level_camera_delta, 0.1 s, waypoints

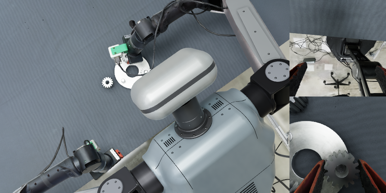R -63 1325 376, -33 94 -9, -29 0 96, 42. L -116 1268 -35, 20 98 -10, 76 -9 65, 91. Camera 1361, 0 99 16, 100 0 0

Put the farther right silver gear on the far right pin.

R501507498500499501486
